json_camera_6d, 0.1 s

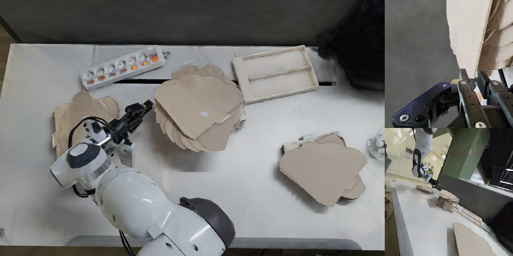R -140 -69 1087, 65 -60 47, -17 48 86, 19. Camera 1193, 0 -30 -95
{"arm": {"position": [-0.140, -0.069, 1.087], "rotation": [0.741, 0.636, -0.215, -0.167, 0.485, 0.859], "gripper": 0.019}}

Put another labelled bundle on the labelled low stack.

{"arm": {"position": [-0.140, -0.070, 1.090], "rotation": [0.735, 0.644, -0.212, -0.172, 0.480, 0.860], "gripper": 0.019}}
